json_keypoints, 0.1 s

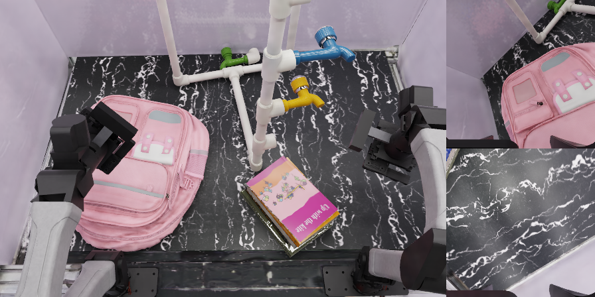R 232 -387 171, 25 -4 -97, 87 -42 24, 74. L 274 330 233, 84 -2 -54, -39 -72 -57, 74. Camera -175 17 953, 51 2 -86, 0 -100 -3
{"right": {"points": [202.5, -382.6, 287.0, 191.3, -367.4, 159.6, 273.3, -406.8, 182.2]}, "left": {"points": [173.1, 332.6, 298.3, 255.5, 295.8, 206.4, 292.2, 363.8, 259.9]}}

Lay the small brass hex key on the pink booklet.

{"done": true}
